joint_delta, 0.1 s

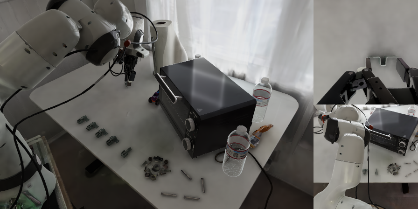R joints 5 65 44 -77 -32 116 60, 520 430 21, -29 6 -96, 15 99 1, 47. Camera 190 -541 647, 35 70 -62, 86 -51 -9

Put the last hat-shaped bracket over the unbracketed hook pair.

R509505493512497495501499
